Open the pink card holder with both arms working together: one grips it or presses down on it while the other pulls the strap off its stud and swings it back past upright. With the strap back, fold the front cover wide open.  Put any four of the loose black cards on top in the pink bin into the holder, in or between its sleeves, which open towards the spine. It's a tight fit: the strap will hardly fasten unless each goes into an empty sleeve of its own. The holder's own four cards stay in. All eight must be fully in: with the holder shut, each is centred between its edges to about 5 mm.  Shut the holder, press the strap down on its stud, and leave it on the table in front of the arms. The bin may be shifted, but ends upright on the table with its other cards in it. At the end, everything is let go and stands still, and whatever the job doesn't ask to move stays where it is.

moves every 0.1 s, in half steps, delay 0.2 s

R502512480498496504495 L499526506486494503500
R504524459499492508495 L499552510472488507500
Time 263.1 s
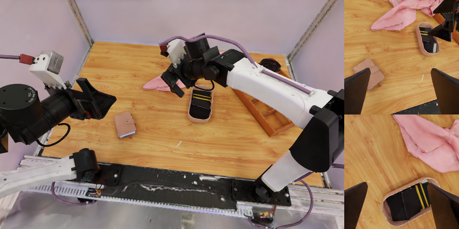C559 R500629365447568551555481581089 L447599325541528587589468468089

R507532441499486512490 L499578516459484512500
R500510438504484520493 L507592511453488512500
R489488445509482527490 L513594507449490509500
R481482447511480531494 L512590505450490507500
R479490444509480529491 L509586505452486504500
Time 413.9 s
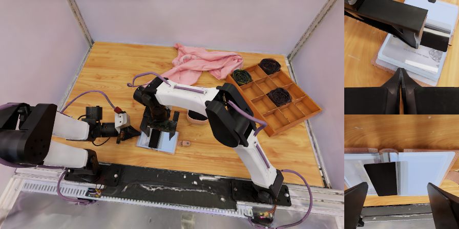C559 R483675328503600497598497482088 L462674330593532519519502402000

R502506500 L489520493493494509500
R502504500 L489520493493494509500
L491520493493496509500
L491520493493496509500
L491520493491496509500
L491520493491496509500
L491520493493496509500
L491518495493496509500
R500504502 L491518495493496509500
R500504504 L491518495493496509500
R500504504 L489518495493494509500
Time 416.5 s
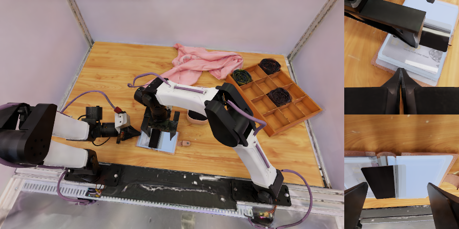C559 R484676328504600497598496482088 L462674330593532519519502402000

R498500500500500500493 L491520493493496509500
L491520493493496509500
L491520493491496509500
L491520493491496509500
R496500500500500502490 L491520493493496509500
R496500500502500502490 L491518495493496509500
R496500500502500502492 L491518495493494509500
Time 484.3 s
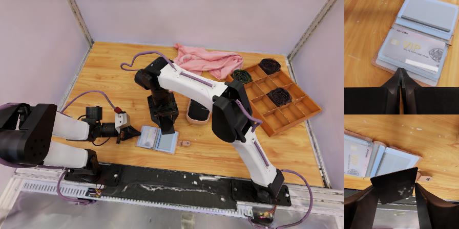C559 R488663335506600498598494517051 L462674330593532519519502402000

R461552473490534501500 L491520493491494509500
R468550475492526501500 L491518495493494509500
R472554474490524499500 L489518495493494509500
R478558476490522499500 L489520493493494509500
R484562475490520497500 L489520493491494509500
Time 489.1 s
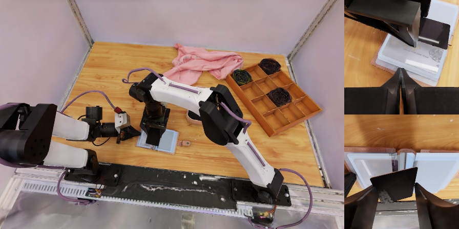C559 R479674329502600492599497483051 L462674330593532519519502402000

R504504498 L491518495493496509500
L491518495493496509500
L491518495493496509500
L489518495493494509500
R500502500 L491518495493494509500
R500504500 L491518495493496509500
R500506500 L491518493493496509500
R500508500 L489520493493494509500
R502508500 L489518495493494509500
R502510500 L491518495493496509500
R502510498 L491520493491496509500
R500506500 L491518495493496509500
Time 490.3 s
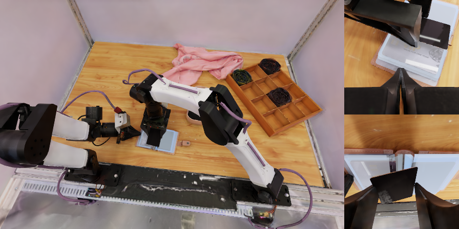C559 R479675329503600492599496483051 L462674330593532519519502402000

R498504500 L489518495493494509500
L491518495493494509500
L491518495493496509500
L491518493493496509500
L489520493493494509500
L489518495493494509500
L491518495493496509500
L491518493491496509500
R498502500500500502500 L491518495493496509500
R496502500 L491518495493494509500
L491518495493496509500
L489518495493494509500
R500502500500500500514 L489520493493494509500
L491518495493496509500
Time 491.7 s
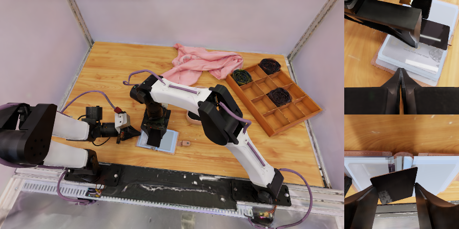C559 R479676329503600492599496483051 L462674330593532519519502402000

L491518493493496509500
R508502499500500498489 L491520493491496509500
R508502499500500496489 L491518495493494509500
R508502499500500496491 L491518495493496509500
R504500500 L489518495493494509500
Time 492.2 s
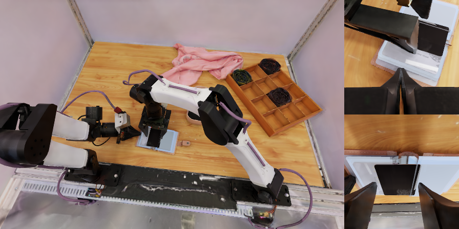C559 R478676328501600491599497483053 L462674330593532519519502402000

L489520493493494509500
L491518495493496509500
L491518493493496509500
L491518493493496509500
L491518495493494509500
L491518495493496509500
L489518495493494509500
L489520493493494509500
R500500502502500500505 L491518495493496509500
R500500502502500500505 L491518493493496509500
L491520493491496509500
L491518495493494509500
L491518495493496509500
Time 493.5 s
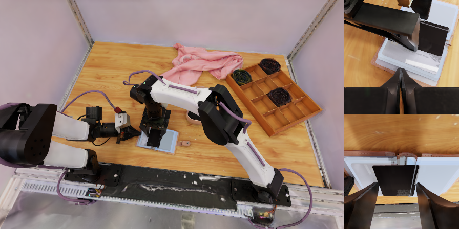C559 R478676329501600492599498483056 L462674330593532519519502402000

L489518495493494509500
L489520493493494509500
L491518495493496509500
L491518493493496509500
L491520493491496509500
L491518495493494509500
L491518495493494509500
L489518495493494509500
L489520493493494509500
L489520493491494509500
L491520493491496509500
L491520493491496509500
L491518493493496509500
L491518495493496509500
L491518495493496509500
L491518495493494509500
L491518495493494509500
L489518495493494509500
R504498498 L489520493493494509500
R504498498 L489520493493494509500
R506498497498500498508 L491520493491496509500
R508496497498500496508 L491520493491496509500
R510496497497500494510 L491520493491496509500
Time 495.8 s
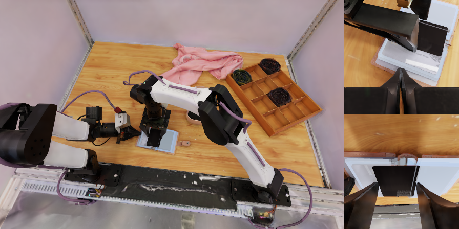C559 R478676329501600492599498483058 L462674330593532519519502402000

R515496493495500492505 L491518495493494509500
R517496490495500492500 L491518495493496509500
R517496490495500490500 L489518495493494509500
R519496490495500490500 L489520493493494509500
R519496490495500490500 L491518495493496509500
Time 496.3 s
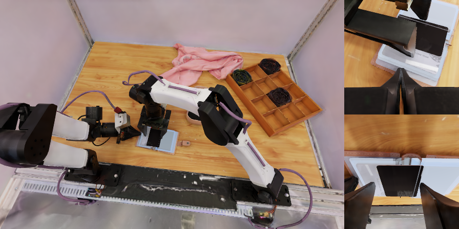C559 R477676329500600493599499483066 L462674330593532519519502402000

R519496490495500490500 L491518493493496509500
R517496490495500490500 L491520493493496509500
R517496490495500490500 L491518495493494509500
R517496490495498490500 L491518495493494509500
R517496490495498492500 L491518493493494509500
R517498490495498492500 L489520493493494509500
R509500491496500496500 L489520493493494509500
R480502502499500510500 L489520493493494509500
R468504507501500516500 L489520493491496509500
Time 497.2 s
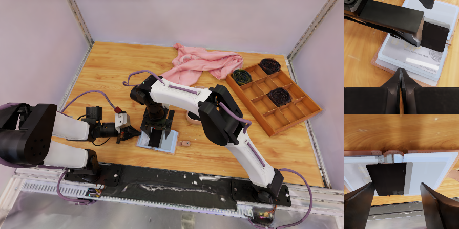C559 R483675327510599491598488484067 L462674330593532519519502402000

R467504509501500516500 L491520493491496509500
R467504509501500516500 L491518495493496509500
R471504509501500514500 L491518495493496509500
R475504508503500512500 L489518495493494509500
R483502508503502508500 L489518495493494509500
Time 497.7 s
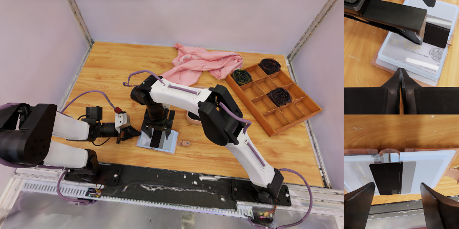C559 R482675327508599491598491484067 L462674330593532519519502402000

R489500507 L491518495493496509500
R496500502 L491518495493496509500
L491518495493496509500
L489518495493494509500
L489518495493494509500
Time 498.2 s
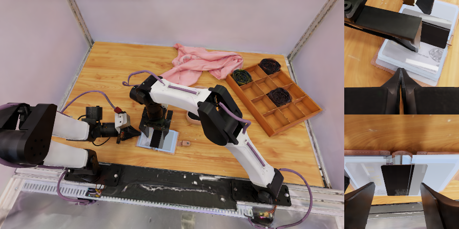C559 R480676328504600492599495484067 L462674330593532519519502402000

R504498500500500498491 L491518495493496509500
R506498499500500496491 L491518495493496509500
R510498499499500494487 L491518495493494509500
R514496499499500492493 L489518495493494509500
R520496496497500490491 L489518495493494509500
R524496496497500488495 L489518495493494509500
R528496495497500486494 L491518495493496509500
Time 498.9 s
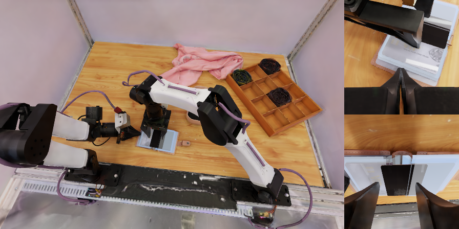C559 R480676328504600491599494484052 L462674330593532519519502402000

R532496495498500482500 L491518495493496509500
R536496495498500480500 L491518495493496509500
R538496495498500480500 L489518495493494509500
R541496492498500478500 L489518495493494509500
R543496492498500478500 L491518495493496509500
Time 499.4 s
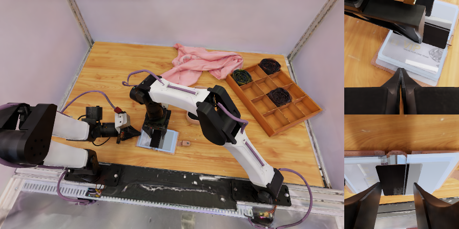C559 R481676328508599490598490484047 L462674330593532519519502402000

R544496494498500478494 L491518495493496509500
R542498494498500478494 L491518495493494509500
R538498497498500480495 L489518495493494509500
R532498497501500484500 L489518495493494509500
R530498497501500484500 L489518495493494509500
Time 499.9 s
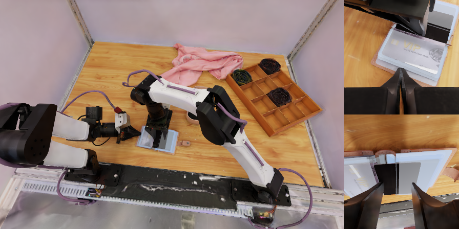C559 R484676327513598488598485484041 L462674330593532519519502402000

R528498497501500486500 L491518495493496509500
R528498497501500486500 L491518495493496509500
R526498498501500486500 L491518495493496509500
R524498498501500488500 L489518495493494509500
R518498498501500490500 L489518495493494509500
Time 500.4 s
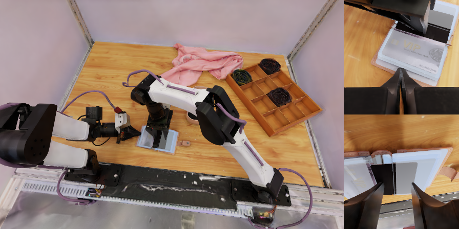C559 R485675327516598488597483485041 L462674330593532519519502402000

R510500499 L491518495493496509500
R504500500 L491518495493496509500
R500502500 L491518495493494509500
L489518495493494509500
R496502500 L489518495493494509500
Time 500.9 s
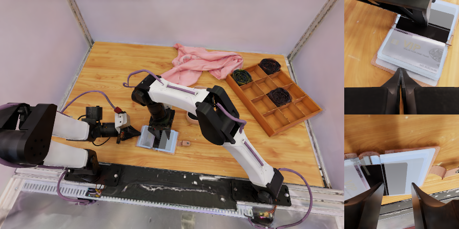C559 R488675326521597489596478485041 L462674330593532519519502402000

R496502500 L489518495493494509500
R496502500 L491518495493496509500
R496502500 L491518495493496509500
R496502500 L491518495493496509500
L491518495493494509500
L491518495493494509500
L489518495493494509500
L489518495493494509500
L489518495493494509500
L491518495493496509500
L491518495493496509500
L491518495493496509500
R498492502500500502505 L489518495493494509500
R498484502500500502505 L489518495493494509500
R496484502503500508513 L491518495493496509500
R492484501505502516510 L491518495493496509500
R492484501508502521516 L491518495493496509500
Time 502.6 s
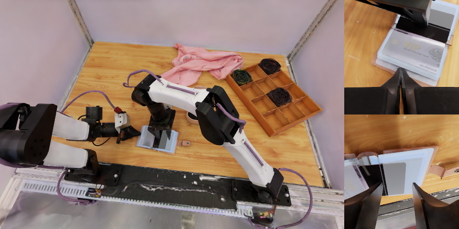C559 R488675327521597489596478485047 L462674330593532519519502402000

R488484501510502527511 L491518495493496509500
R482482504513502531517 L491518495493496509500
R474482504513502533511 L489518495493494509500
R472482505513502535516 L489518495493494509500
R468480507513502537510 L491518495493496509500
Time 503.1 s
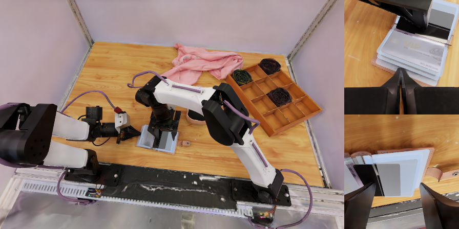C559 R491675326515599492597484483072 L462674330593532519519502402000

R468480507511500533507 L491518495493496509500
R470478507508500525500 L491518495493496509500
R472474507506500520500 L489518495493494509500
R480472504503500516500 L489518495493494509500
R486472499503500514500 L491518495493496509500
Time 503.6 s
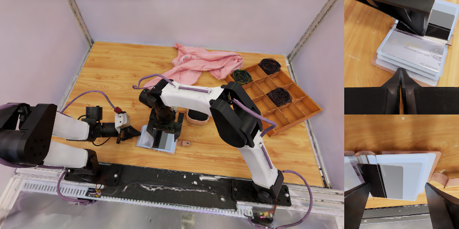C559 R488676327504600498598495482081 L462674330593532519519502402000

R488472497501500512500 L491518495493496509500
R490472497501500512500 L491518495493496509500
R490474499501500510500 L489518495493494509500
R496482498 L489518495493494509500
R500494498 L491518495493496509500
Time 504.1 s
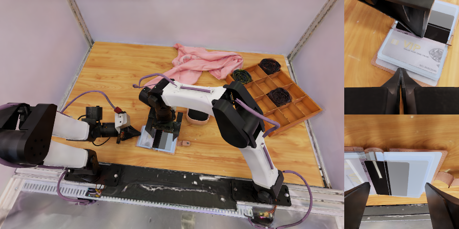C559 R486673327499600499598500482081 L462674330593532519519502402000

R504506498 L491518495493496509500
R506508497 L491518495493496509500
R504508500 L489518495493494509500
R504506500 L489518495493494509500
R502504502 L491518495493496509500
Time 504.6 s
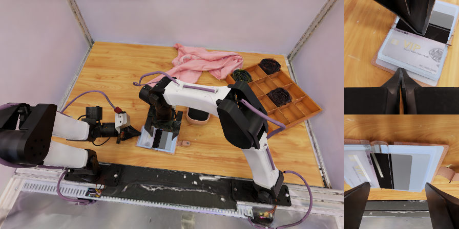C559 R486672326498600499598502482081 L462674330593532519519502402000

R502504502 L491518495493496509500
R502504502 L491518495493496509500
R502504500 L489518495493496509500
R500504500 L489518495493494509500
R500504500 L491518495493496509500
L491518495493496509500
L491518495493496509500
L491518495493494509500
R498504500 L489518495493494509500
L489518495493494509500
L489518495493494509500
L491518495493496509500
L491518495493496509500
R496496502 L491518495493496509500
R496496502 L491518495493494509500
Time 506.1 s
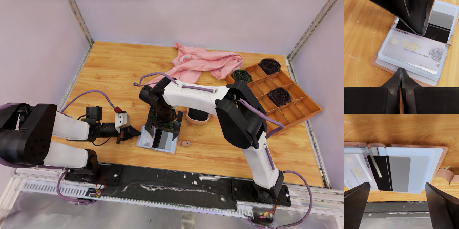C559 R487673326499600498598501481081 L462674330593532519519503402000

R498500502 L489518495493494509500
R498504500502500502500 L489518495493494509500
R498508500502500504505 L489518495493494509500
R500512498500500504505 L491518495493496509500
R502514498500500504506 L491518495493496509500
R506516495 L491518495493496509500
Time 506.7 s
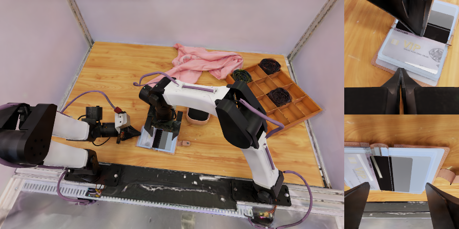C559 R486673327497600499598503481085 L462674330593532519519503402000

R508514495 L491518495493494509500
R508510495 L489518495493494509500
R510508495 L489518495493494509500
R510508495 L489518495493494509500
R509506493 L491518495493496509500
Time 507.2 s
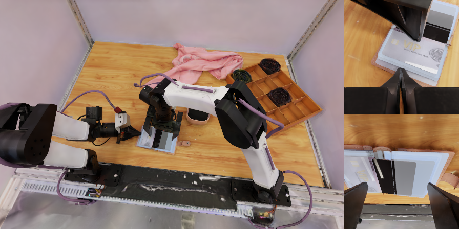C559 R485674327496600500598504481088 L462674330593532519519503402000

R510504495 L491518495493496509500
R506500497 L491518495493494509500
R506500495 L491518495493494509500
R504500496 L489518495493494509500
R504500496 L489518495493494509500
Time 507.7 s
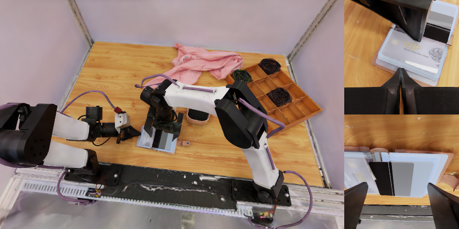C559 R486675327495600499598504481088 L462674330593532519519502402000

R506500495 L489518495493494509500
R506500495 L491518495493496509500
R504500496 L491518495493496509500
L491518495493496509500
L489518495493494509500
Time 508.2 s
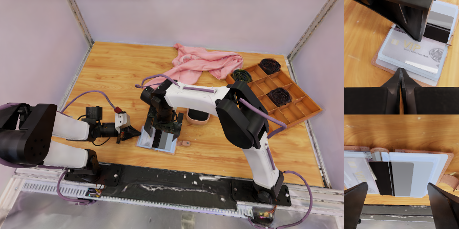C559 R486675327495600499598505481088 L462674330593532519519502402000

R502498500 L489518495493494509500
R502494500 L491518495493496509500
R504494500 L491518495493496509500
R506494499 L491518495493496509500
R508494499500500496500 L489518495493494509500
R510496497 L489518495493494509500
R510496497 L491518495493496509500
R510496497 L491518495493496509500
R510496497 L491518495493496509500
R510496497 L491518495493494509500
R510496497 L489518495493494509500
R510496497 L489518495493494509500
R508496497 L489518495493494509500
R495492507 L491518495493496509500
R487490511504498504500 L491518495493496509500
R487490511505500506500 L491518495493496509500
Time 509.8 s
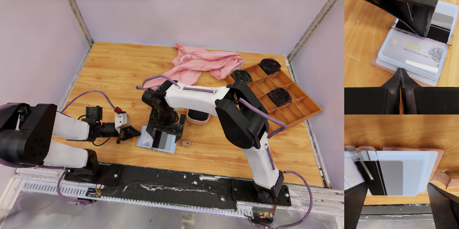C559 R489676325500600497598500481088 L462674330593532519519502402000

R485490511505500506500 L489518495493494509500
R485490511505500506500 L489518495493494509500
R485490511505498506500 L491518495493496509500
R487492509505500506500 L491518495493496509500
R491496507 L491518495493494509500
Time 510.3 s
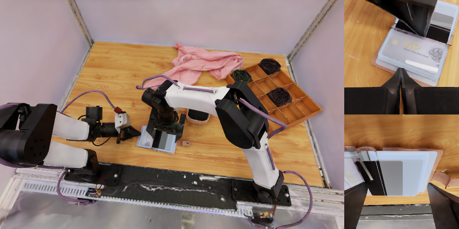C559 R488675326499600498598501481088 L462674330593532519519502402000

R496500502 L489518495493494509500
L489518495493494509500
L489518495493494509500
R498504500 L491518495493496509500
R498506500 L491518495493496509500
R500508500 L491518495493496509500
R500510500 L489518495493494509500
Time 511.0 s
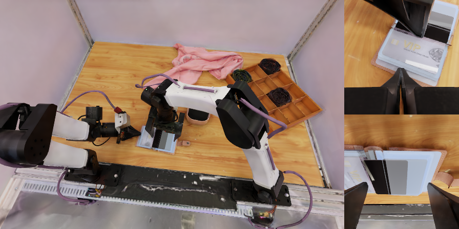C559 R487675327498600499598502481088 L462674330593532519519502402000

R502512498 L489518495493494509500
R502512498 L491518495493496509500
R504512496 L491518495493496509500
R504512496 L491518495493496509500
R504512496 L489518495493494509500
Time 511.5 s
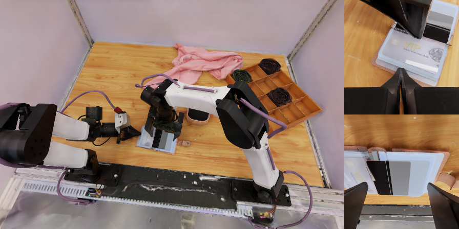C559 R487675327497600500598503481088 L462674330593532519519502402000

R506512495 L489518495493494509500
R506512495 L491518495493496509500
R506512495 L491518495493496509500
R506512495 L491518495493496509500
R508510495 L489518495493494509500
R506510495 L489518495493494509500
R506508497 L491518495493496509500
R502506498 L491518495493496509500
R502506498 L491518495493496509500
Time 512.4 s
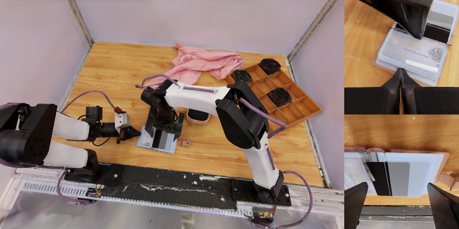C559 R487675327497600500598503481088 L462674330593532519519502402000

R502506498 L491518495493494509500
R502506498 L489518495493494509500
R502506500 L489518495493494509500
R502506498 L489518495493494509500
R502504500 L491518495493496509500
L491518495493496509500
L491518495493496509500
L489518495493494509500
L489518495493494509500
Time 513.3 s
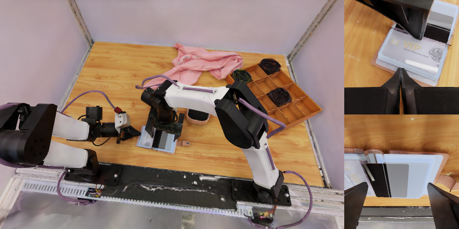C559 R487676327498600499598502481088 L462674330593532519519502402000

R500500500 L491518495493496509500
L491518495493496509500
R500502500 L491518495493494509500
R500502500500498502500 L489518495493494509500
R498502500 L489518495493494509500
L489518495493494509500
L491518495493496509500
L491518495493496509500
L491518495493496509500
L491518495493494509500
L489518495493494509500
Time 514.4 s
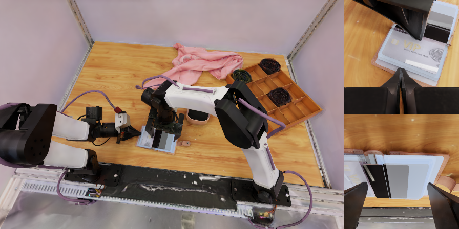C559 R487676327497600499598503481088 L462674330593532519519502402000

L489518495493494509500
L489518495493494509500
L491518495493496509500
L491518495493496509500
L491518495493496509500
L489518495493494509500
L489518495493494509500
R500498498498502500494 L491518495493496509500
R500500498498502500494 L491518495493496509500
R500500498498502500495 L491518495493496509500
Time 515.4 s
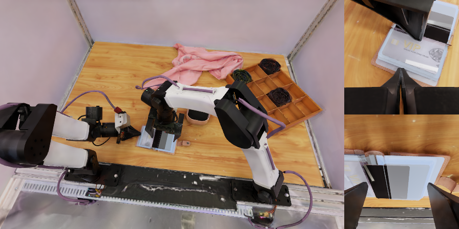C559 R487676327497600499598503482087 L462674330593532519519502402000

L491518495493494509500
L491518495493494509500
L489518495493494509500
L489518495493494509500
L489518495493494509500
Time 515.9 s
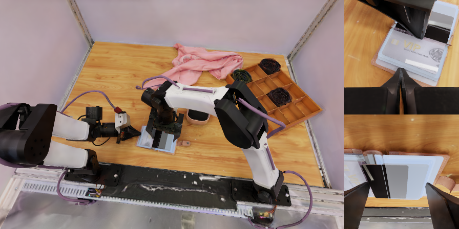C559 R487676326497600499598502482083 L462674330593532519519502402000

L491518495493496509500
L491518495493496509500
L491518495493496509500
R500500502502500500492 L489518495493496509500
R500498502502500500492 L489518495493494509500
R498500502502500500494 L491518495493496509500
L491518495493496509500
L491518495493496509500
L491518495493496509500
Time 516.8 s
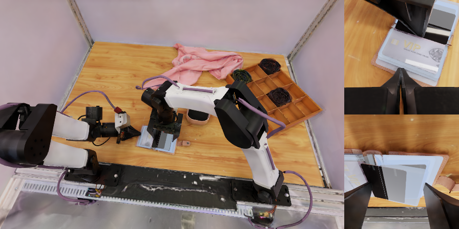C559 R487676326498600499598502482075 L462674330593532519519502402000

L489518495493494509500
L489518495493494509500
L491518495493496509500
L491518495493496509500
L491518495493496509500
L491518495493494509500
L489518495493494509500
L489518495493494509500
L489518495493494509500
L491518495493496509500
L491518495493496509500
L491518495493496509500
L491518495493494509500
R500496500500500500509 L489518495493494509500
R500492500500500500509 L489518495493494509500
R502484500500500500508 L489518495493494509500
R506476497 L491518495493496509500
R506466497 L491518495493496509500
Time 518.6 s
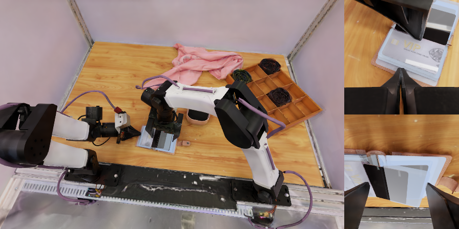C559 R486676327496600499598504481083 L462674330593532519519502402000

R504456498 L491518495493496509500
R502460498498500496500 L491518495493494509500
R500468498497500494500 L489518495493494509500
R502476496497500490496 L489518495493494509500
R505490493495500488500 L489518495493494509500
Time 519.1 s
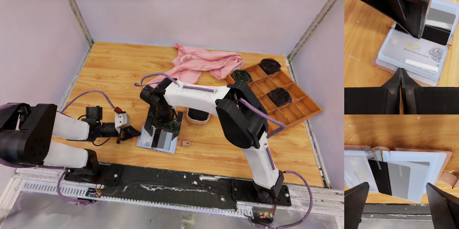C559 R485672328495600500598505481084 L462674330593532519519502402000

R507500489495500484493 L491518495493496509500
R507504487494498482500 L491518495493496509500
R507502487497498486500 L491518495493496509500
R505500488497498490500 L491518495493494509500
R507498487497498492500 L489518495493494509500
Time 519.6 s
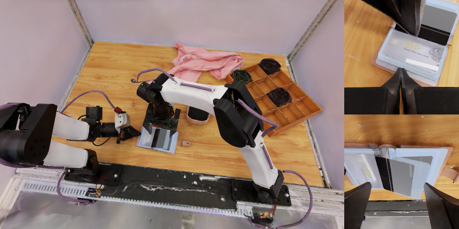C559 R484671329500600499598500481078 L462674330593532519519502402000

R507498489497500494500 L489518495493494509500
R507498489497500494500 L489518495493494509500
R505498489497500494500 L491518495493496509500
R505498489 L491518495493496509500
R505500491 L491518495493496509500
R507500491 L489518495493494509500
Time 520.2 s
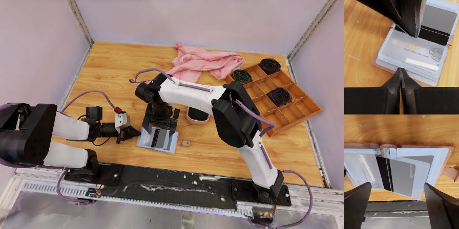C559 R484671329501600499598499481078 L462674330593532519519502402000

R508502495 L489518495493494509500
R506500499 L491518495493496509500
L491518495493496509500
L491518495493496509500
L491518495493494509500
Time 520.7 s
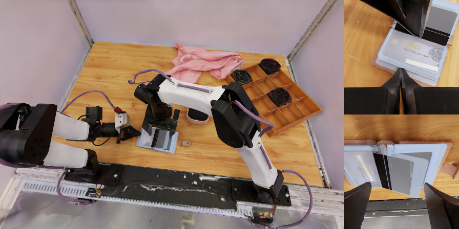C559 R484671327502600498598497481078 L462674330593532519519502402000

L489518495493494509500
L489518495493494509500
R500494502 L489518495493494509500
R500486502 L491518495493496509500
R492486503500498498491 L491518495493496509500
R486488503500498498491 L491518495493496509500
R490502503500500496493 L489518495493494509500
R500516496 L489518495493494509500
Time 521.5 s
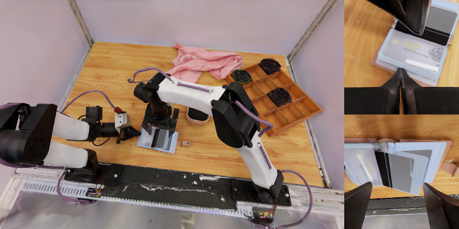C559 R483669329502600499598498481070 L462674330593532519519502402000

R505522491 L491518495493496509500
R503522492 L491518495493496509500
R503520494 L491518495493496509500
R503524494 L489518495493494509500
R503530492 L489518495493494509500
